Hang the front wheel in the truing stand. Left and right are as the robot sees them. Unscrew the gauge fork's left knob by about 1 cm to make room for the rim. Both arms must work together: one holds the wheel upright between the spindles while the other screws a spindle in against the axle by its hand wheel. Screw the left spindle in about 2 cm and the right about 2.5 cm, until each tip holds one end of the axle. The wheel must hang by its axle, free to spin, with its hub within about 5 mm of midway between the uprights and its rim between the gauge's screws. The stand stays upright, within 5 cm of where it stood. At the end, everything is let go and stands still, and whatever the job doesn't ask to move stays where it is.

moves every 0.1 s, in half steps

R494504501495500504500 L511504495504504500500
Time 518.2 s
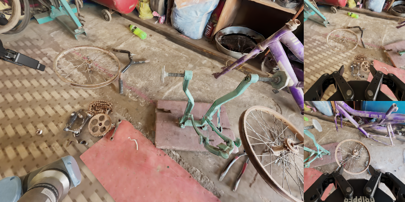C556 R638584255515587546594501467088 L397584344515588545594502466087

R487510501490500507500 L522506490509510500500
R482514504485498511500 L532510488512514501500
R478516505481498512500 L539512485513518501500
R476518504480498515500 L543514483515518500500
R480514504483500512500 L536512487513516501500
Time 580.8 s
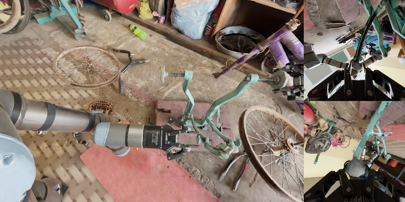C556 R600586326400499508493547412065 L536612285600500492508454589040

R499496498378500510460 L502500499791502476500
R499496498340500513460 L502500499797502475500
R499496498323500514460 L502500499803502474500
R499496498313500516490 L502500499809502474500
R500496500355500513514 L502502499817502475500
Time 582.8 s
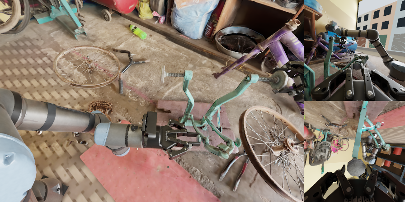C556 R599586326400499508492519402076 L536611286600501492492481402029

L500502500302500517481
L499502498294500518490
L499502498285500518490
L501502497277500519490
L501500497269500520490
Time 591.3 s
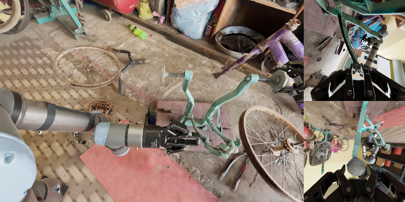C556 R599585326400499508492519402076 L535612286600500491505413549030

L499498498209498524490
L499498498201498524490
L499498498192498525490
L499498498184498527490
L499498498175498526490
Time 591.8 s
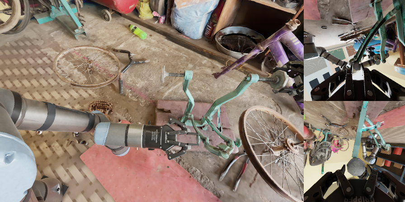C556 R599585326400499508492519402076 L535612285600500492508481598030

L499496498167498528490
L499496498159498529490
L500496500150498529490
L500498500142498530490
L500498500134498531490
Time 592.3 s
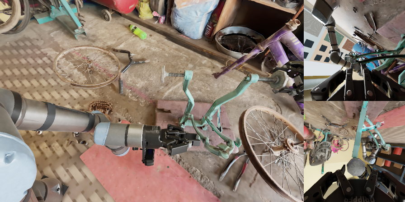C556 R599585326400499508492519402076 L535612285600500492506563578030

L500498500125498531490
L498498501119498531490
L499498503111498533490
L499498503102498534490
L499498503093498534490
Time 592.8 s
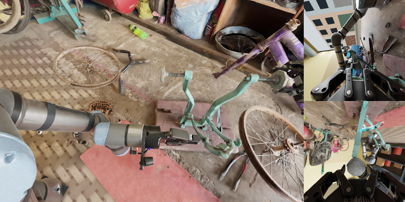C556 R599585326400499508492519402076 L535611285600500492500600503030

L499500503132498532490
L499500503172498528490
L499500503212498525490
L501500502250498522490
R500500500547500497500 L501502502338498514514
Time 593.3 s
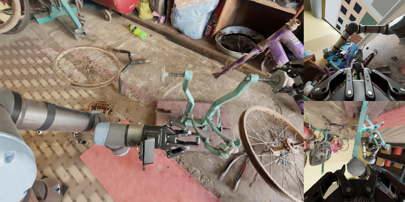C556 R599585326400499508492520402076 L535611285600501492493567426030

R500500500593500492500 L501502502426500506510
R500500500588500492460 L501502502513500499510
R500500500567500495460 L501502502593500492510
R500500500491500500460 L501502502646500489507
R499500498424500507490 L501502502673500486500
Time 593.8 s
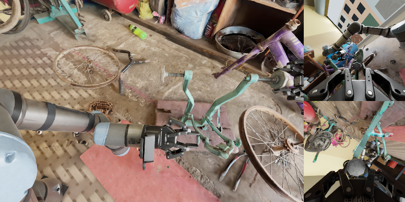C556 R599586326400500508493548412066 L535611285600501492494573432040

R500500500370500511460 L501500502685500484500
R500500500336500515460 L501500502693500483500
R498500501319500516460 L500500500701500484500
R498500501310500515490 L500500500707502484500
R498500501354498511514 L500500500713502483500
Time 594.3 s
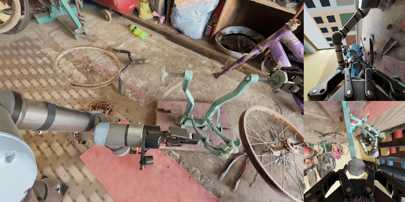C556 R599585326400499508492474404066 L535611285600500492501599515040

R499500498398498507511 L500500500719502483500
R499500498483500501511 L500500500726502482500
R499500498561500495511 L500500500732502482500
R499498498622500490506 L500500500738502479500
R499496498660500487500 L500500500744502479500
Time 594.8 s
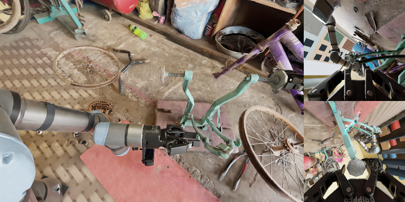C556 R599586326400499508493470405076 L535611285600500492507549587040

R500496500679502485500 L500500500750502478500
R500498500687502484500 L500500500756502477500
R500498500645500487460 L500500500764502479500
R500500500602500493460 L500500500770502478500
R500500500517500499460 L502502499776502478500
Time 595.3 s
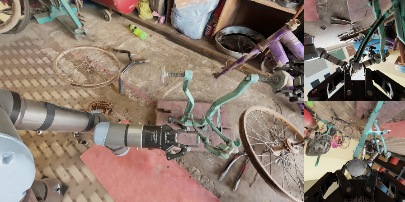C556 R599586326400500508493545411071 L535611285600500491508461592040

R499498498439500505490 L502502499782502477500
R500498500378500510460 L502502499789502476500
R500498500340500513460 L502500499795502476500
R500498500321500515460 L502500499801502475500
R500498500313500516490 L500500500808502475500
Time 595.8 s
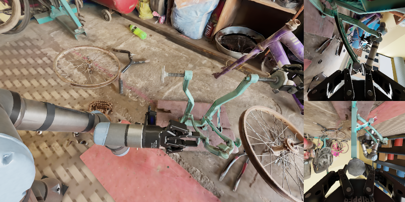C556 R599585326400499508492490401066 L535612285600501491503404526040

R500498500355500513514 L500500500814502474500
R500498500399500509511 L500500500820502474500
R499498498486500502511 L500500500827502473500
R499498498561500495510 L500502500833502472500
R500500500622500490507 L500502500839502472500
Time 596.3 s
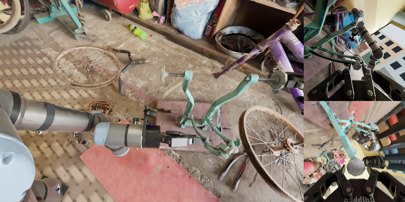C556 R599585326400499508493457410077 L535611286600501491496420440040

R500500500660500487500 L500502500845502471500
R500500500632500488500 L500502500805502474500
R500500500594500491500 L500502500764502479500
R500500500557500495500 L500502500721502482500
R499498498530500498500 L500502500679502485500
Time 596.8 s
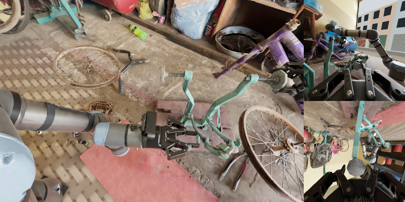C556 R599586326400499508492515401076 L535611285600501492492498400040

R499498498514500498500 L500502500639500487500
R499498498506500499500 L500502500549500496470
L500502500462500503470
L500502500388500509470
L501502502343500514490
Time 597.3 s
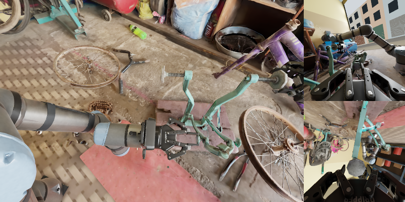C556 R599586326400499508492519402076 L535611285600501492492516402031

L500502500319500516479
L500502500307500517479
L500502500298500518479
L500502500290500518490
L501502497281500519490
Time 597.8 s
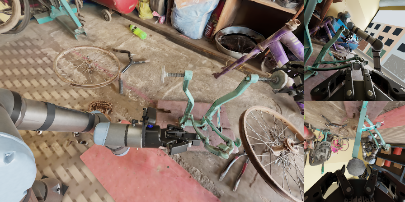C556 R599585326400499508492519402076 L535611286600501491494436423031

L501502497275500520490
L501502497266500519490
L501500497258500521490
L501500497250500522490
L501500497241500522490
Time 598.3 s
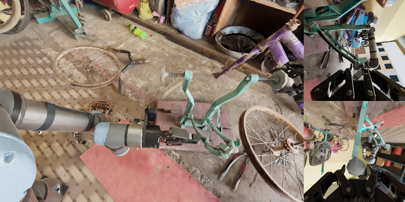C556 R599585326400499508492519402076 L535612286600501491500400499031

L501500497233500523490
L499500498225500524490
L499498498218498523490
L499498498209498524490
L499498498201498526490
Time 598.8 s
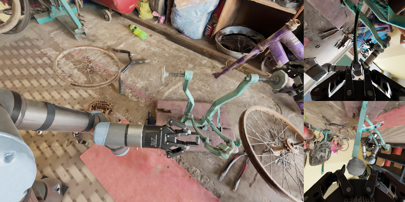C556 R599585326400499508492519402076 L535612286600500491507435576031

L499498498192498525490
L499498498184498527490
L499498498176498528490
L499498498169498527490
L500498500161498528490
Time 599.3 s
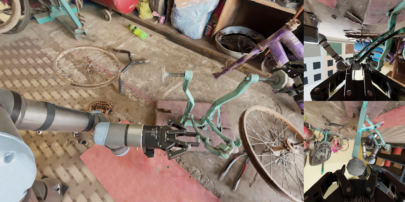C556 R599585326400499508492519402076 L535612285600500492508516598031

L500498500153498530490
L500498500144498529490
L500498500136498530490
L498498501128498532490
L498498501119496531490
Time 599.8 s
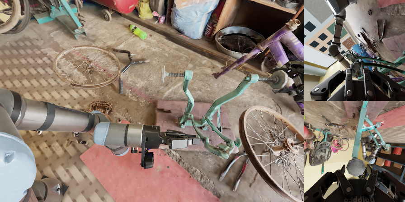C556 R599586326400499508492519402076 L535611285600500492504586552031

L499498503111496533490
L499498503102496534490
L499500503094496536490
L499500503134498531490
L499500503173498527490
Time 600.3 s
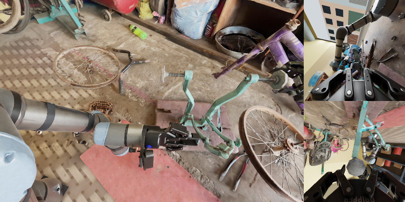C556 R599586326400499508492519402076 L535611285600501492497595469031

L499500503212498525490
L499500503252498521490
L499500503292498519490
R500500500547500497500 L501502502378498512514
R500500500593500492500 L501502502467500504509
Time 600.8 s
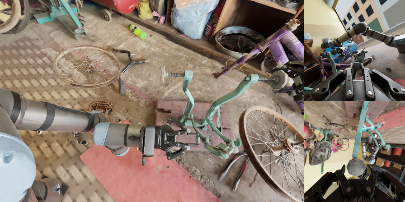C556 R599586326400499508492524403076 L535611285600501492492543410031

R500500500588500492460 L501502502550500495509
R500500500567500495460 L500502500618500490509
R500500500492500501460 L500502500658500488506
R499500498424500507490 L500500500679500485500
R500500500370500511460 L503502501690500485500
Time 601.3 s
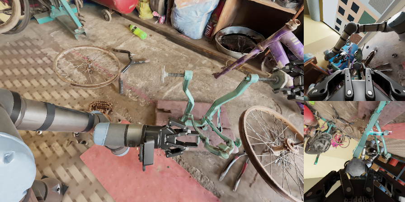C556 R599586326400499508493540408061 L535611286600501492495583445040

R498500501335500513460 L502500499696502484500
R498500501319500516460 L502500499702502484500
R498500501310500515490 L502500499709502483500
R498500501352500512515 L502500499715502482500
R499500498395500509515 L500500500721502482500
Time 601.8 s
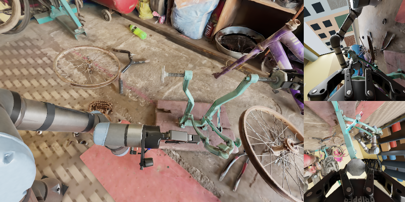C556 R599585326400499508493460409061 L535611285600500492502595531040

R499500498481500502515 L500500500728502481500
R499500498559500496515 L500500500734502481500
R499498498622500490511 L500498500740502480500
R499498498660500487500 L500498500746502480500
R500500500679500485500 L500498500753502479500
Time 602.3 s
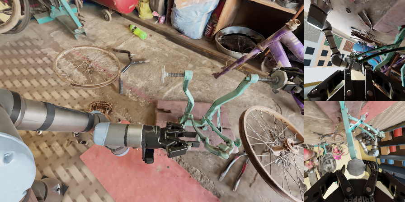C556 R599585326400499508492487401076 L535612285600500492508533594040

R500500500687500484500 L500498500759502478500
R500500500645500487460 L500500500765502478500
R500500500601500491460 L500500500772502477500
R500500500514500498460 L502500499778502477500
R499498498437500506490 L502500499784502476500
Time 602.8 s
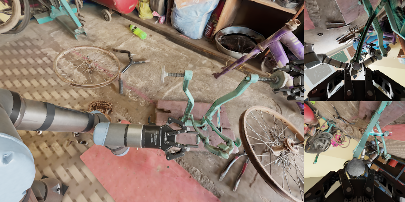C556 R599586326400500508493548412065 L535612285600500492508454588040

R497498499376500511460 L502500499791502476500
R497498499340500513460 L502500499797502475500
R497498499321500515460 L502500499803502474500
R498498501313500516490 L501500497809502474500
R498498501355500513514 L501500497816502473500
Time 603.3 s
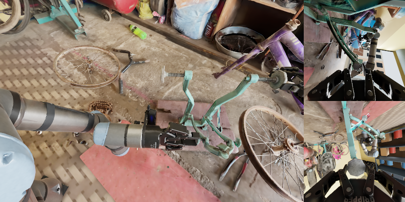C556 R599586326400499508492473404065 L535611286600500491501400509040

R498498501399500509511 L502502499822502473500
R500498500486500502511 L500502500828502472500
R499498498561500495511 L500502500835502473500
R499500498622500490506 L500502500842502473500
R499500498659500485500 L500502500848502472500
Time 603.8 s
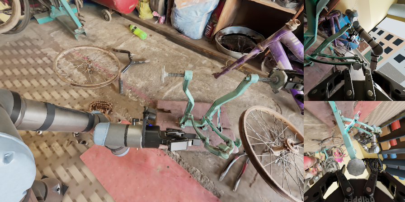C556 R599585326400499508492470405076 L535611286600501491494432427040

R500500500630500489500 L500502500806502475500
R500500500594500491500 L500502500765502478500
R499498498555500496500 L500502500723502481500
R499498498527500497500 L500502500682500486500
R499498498513500499500 L500502500593500492470
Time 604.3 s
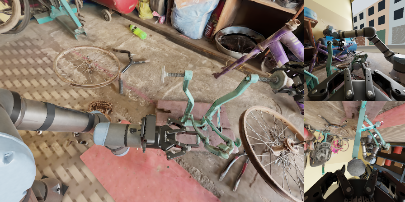C556 R599586326400499508492517402076 L535611285600501492492514401040

L500502500503500501470
L500500500418500507470
L500500500361500511490
L500500500327500514479
L500500500313500516479
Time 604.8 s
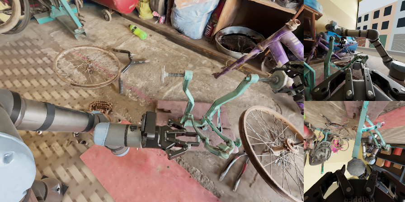C556 R599586326400499508492520402076 L535611286600501492492481402031

L500500500302500517479
L499500498294500518490
L499500498286500519490
L499500498279500518490
L499500498271498520490
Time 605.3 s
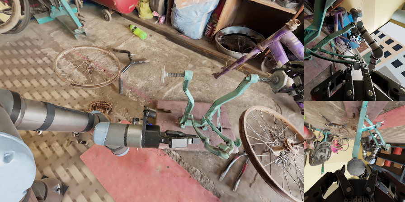C556 R599585326400499508492519402076 L535612286600501491496413451031

L499500498262498521490
L499500498254498520490
L499500498245498522490
L499498498237498523490
L499498498230498522490
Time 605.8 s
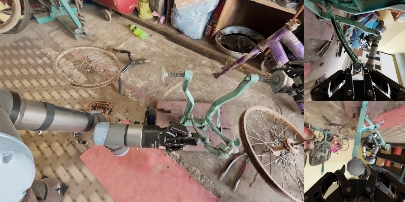C556 R599585326400499508492519402076 L535612286600501491504406535031

L499498498222498523490
L499498498213498523490
L499498498205498524490
L499498498197498526490
L499498498188498525490
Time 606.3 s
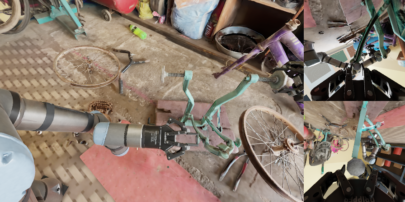C556 R599585326400499508492519402076 L535612285600501492508466594031

L499498498180498526490
L500498500173498527490
L500498500165498527490
L500498500156498528490
L500498500148498529490
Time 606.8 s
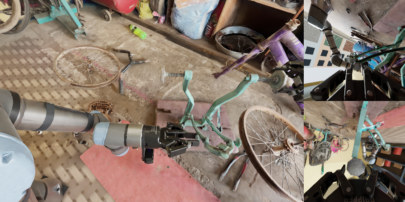C556 R599585326400499508492519402076 L535612285600500492507542590031

L500498500139498529490
L500498500131498530490
L500498500123498532490
L500498500114498531490
L500498500106498533490
